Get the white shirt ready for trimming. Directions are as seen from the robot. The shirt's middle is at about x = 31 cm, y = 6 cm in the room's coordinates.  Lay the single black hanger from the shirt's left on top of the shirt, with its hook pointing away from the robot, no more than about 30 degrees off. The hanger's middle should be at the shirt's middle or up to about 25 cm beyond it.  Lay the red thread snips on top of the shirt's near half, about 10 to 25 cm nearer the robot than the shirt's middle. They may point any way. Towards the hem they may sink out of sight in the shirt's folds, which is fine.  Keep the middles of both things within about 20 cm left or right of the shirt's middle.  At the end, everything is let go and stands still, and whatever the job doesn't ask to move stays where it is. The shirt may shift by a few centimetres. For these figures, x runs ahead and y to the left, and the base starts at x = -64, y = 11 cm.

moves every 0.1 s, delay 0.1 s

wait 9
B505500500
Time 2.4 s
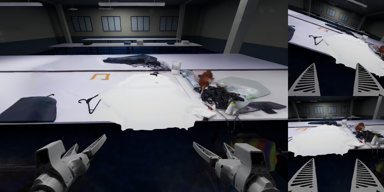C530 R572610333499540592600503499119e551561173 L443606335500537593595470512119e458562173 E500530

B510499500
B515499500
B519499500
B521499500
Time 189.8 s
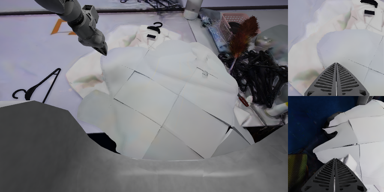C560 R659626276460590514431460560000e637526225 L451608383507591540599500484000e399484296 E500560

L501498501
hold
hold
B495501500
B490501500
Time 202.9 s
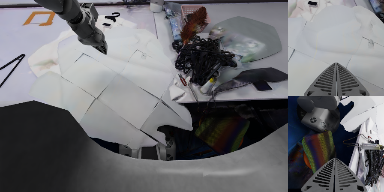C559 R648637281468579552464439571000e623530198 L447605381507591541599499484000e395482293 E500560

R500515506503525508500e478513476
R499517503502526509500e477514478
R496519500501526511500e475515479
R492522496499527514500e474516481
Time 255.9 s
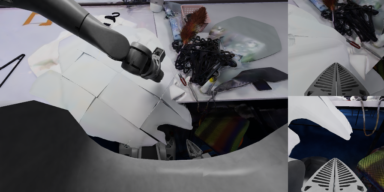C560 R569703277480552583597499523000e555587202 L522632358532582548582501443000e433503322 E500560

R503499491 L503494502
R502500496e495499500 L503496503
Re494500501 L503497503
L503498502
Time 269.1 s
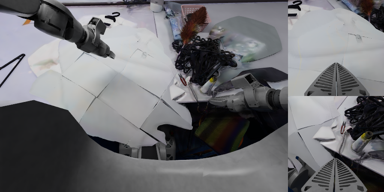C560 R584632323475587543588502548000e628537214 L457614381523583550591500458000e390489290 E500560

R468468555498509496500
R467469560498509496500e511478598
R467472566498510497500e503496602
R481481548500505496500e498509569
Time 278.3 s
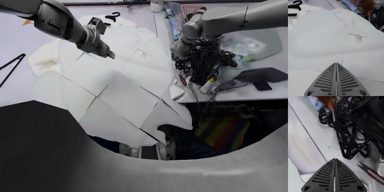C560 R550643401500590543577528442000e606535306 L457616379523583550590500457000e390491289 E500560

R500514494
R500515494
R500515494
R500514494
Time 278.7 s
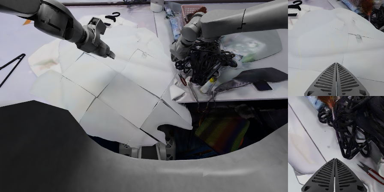C560 R549645401500590543577528442000e605536307 L457616379523583550590500457000e390491289 E500560

R500514495
R501514495
R501514494
R500512494
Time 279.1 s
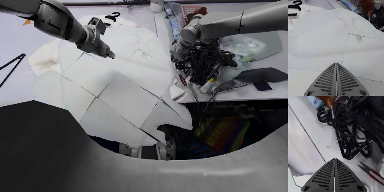C560 R550646401500590543577528442000e605537307 L457616379523583550590500457000e390491289 E500560

R500510494
R500509494
R500509494
R500509494
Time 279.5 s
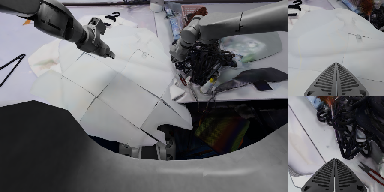C560 R550647400500590543577527442000e604538307 L457616379523583550590500457000e390491289 E500560

R500507496
R500504498
R500502499
hold
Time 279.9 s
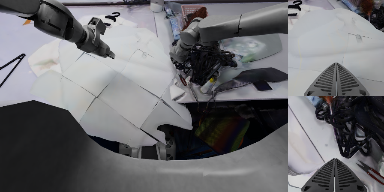C560 R550649399500591542577527442000e604538306 L457616379523583550590500457000e390491289 E500560

hold
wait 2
R499500498
R499500496
R498501493
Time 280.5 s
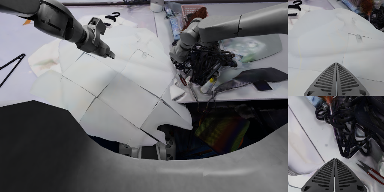C560 R549649399500591542577527442000e605538306 L457616379523583550590500457000e390491289 E500560

R499501494
R499500494
R500501493
R499501492
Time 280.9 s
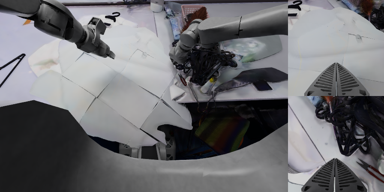C560 R549649397500590543577528442000e605538306 L457616379523583550590500457000e390491289 E500560

R500500494
R499500494
R500500494
R499500493
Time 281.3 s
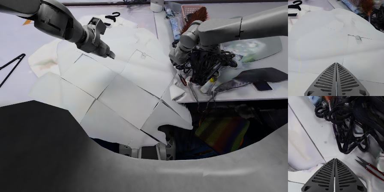C560 R548649395500590543577527442000e606538305 L457616379523583550590500457000e390491289 E500560

R499500494
R499500494
R500500494
R500500493
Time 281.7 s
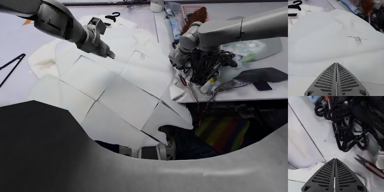C560 R548649393500590543577527442000e607538305 L457616379523583550590500457000e390491289 E500560

R500499494
R499499494
R499499494
R499499494
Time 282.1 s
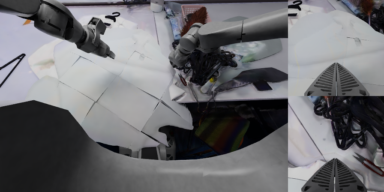C560 R547650391500591542577527442000e607538304 L457616379523583550590500457000e390491289 E500560

R499499495
R499499495
R499499494
R499499493
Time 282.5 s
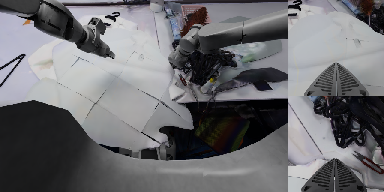C560 R547649389500590543577527442000e608538304 L457616379523583550590500457000e390491289 E500560

R499499494
R499499494
R498499493
R498499493
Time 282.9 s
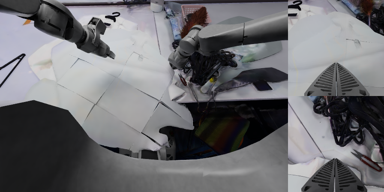C560 R547649388500590543577527442000e608538303 L457616379523583550590500457000e390491289 E500560

R498500494e501493502
R498500493e501493502
R495494497
R495493497
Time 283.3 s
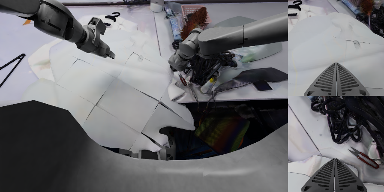C560 R547651385501591542577527442000e609538303 L457616379523583550590500457000e390491289 E500560

R496494497
R497495498
R498495499
R498495500
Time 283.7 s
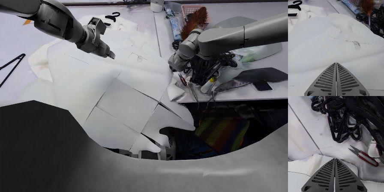C560 R546651384500591542576527442000e609538303 L457616379523583550590500457000e390491289 E500560

R498495500
R498495501
R498495501
R498495501
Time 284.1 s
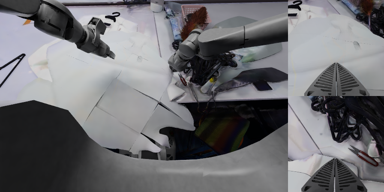C560 R546651383500591542576527442000e609538303 L457616379523583550590500457000e390491289 E500560

R498495501
R498495501
R498495501
R498495501
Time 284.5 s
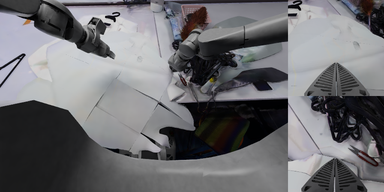C560 R546651383500591542576527442000e609538303 L457616379523583550590500457000e390491289 E500560

R498495501
R498495501
R498495501
R498495501
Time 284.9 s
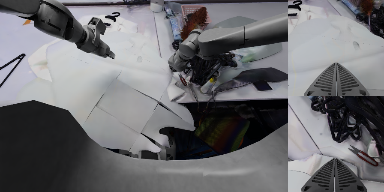C560 R546651383500591542576527442000e609538303 L457616379523583550590500457000e390491289 E500560

R498495501
R498495501
R498495501
R498495501
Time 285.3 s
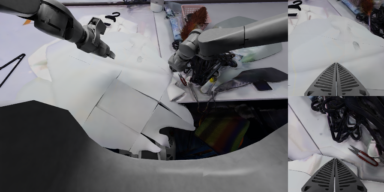C560 R546651383500591542576527442000e609538303 L457616379523583550590500457000e390491289 E500560

R498495501
R498495501
R498495501
R498495501
R498495501
R498495501
R498495506 B495499500
R498495511 B490499500
R498494515 B485499500
R497492517 B482499500
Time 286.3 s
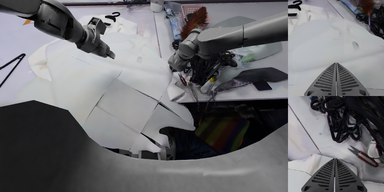C560 R547652384501591541577526442000e608538303 L457616378523583550590500457000e390491288 E500560

R497492518 B480499500
R497493518 B479500500
R497493518 B479500500
R496494517 B478500500
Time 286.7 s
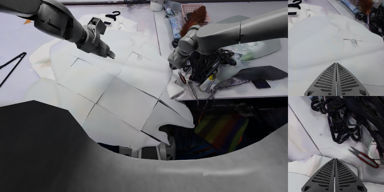C560 R545648392500591541578526443000e605534308 L455612380523583550591500458000e389488289 E500560

R496494517 B478500500
R497495516 B479500500
R497496515 B479500500
R497496514 B479500500
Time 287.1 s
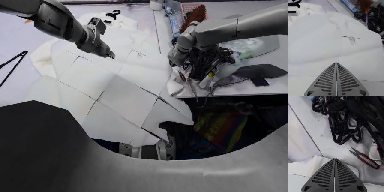C560 R548649392500591542577526442000e606537304 L459615374523583550591500458000e393490284 E500560

R496497513 B479500500
R497498513 B479500500
R497499507e497506501 B483500500
R497500502e499505499 B488500500
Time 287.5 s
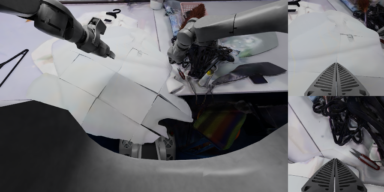C560 R546649401500590543577527443000e602537310 L457615379523583550591500458000e390491289 E500560

R500502498 B493500500
hold
hold
hold
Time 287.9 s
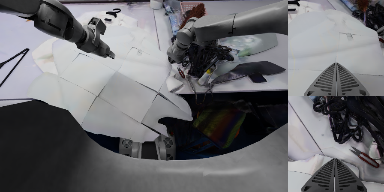C559 R547648405500590543577527442000e602538312 L458614383524583550590500457000e391490294 E500560

hold
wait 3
L492500504501497500500
L484500507502494500500
L468500515505489499500
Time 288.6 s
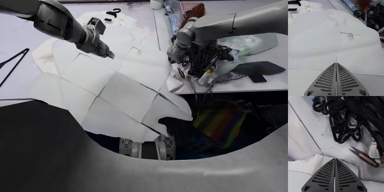C559 R547648405500591542577527442000e602538312 L456615384522583551591501459000e390491293 E500560

L455500521507486498500
L447502523508483497500
L443502525508482497500
L444510524507483498500
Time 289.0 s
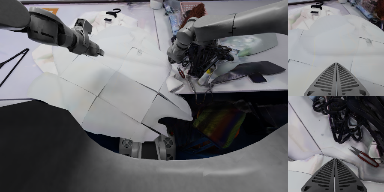C559 R547648405500591542577527442000e602538312 L439615392514578562597501477000e385497287 E500560

L445518523507485499500
L455522518505489500500
L463522514504491500500
L477515510503494500500
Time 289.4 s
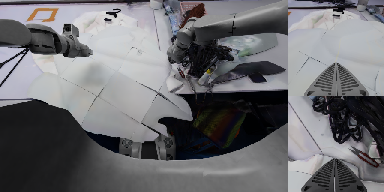C559 R547648405500591542577527442000e602538312 L419621401502572570600501496000e383503286 E500560

L486509506502497500500e505499510
L494503503e504496507
L498496505
L500496505
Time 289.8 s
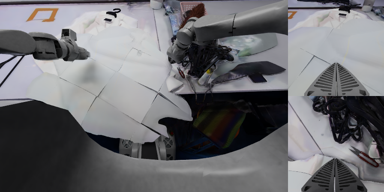C559 R547648405500591542577527442000e602538312 L414625402499570571600501500000e385503289 E500560

L499500502
hold
hold
L500502500
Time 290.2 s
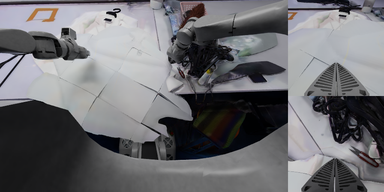C559 R547648405500591542577527442000e602538312 L414624403499570571600501500000e385503290 E500560

L500505500
L500506500
L500505500
L500504500
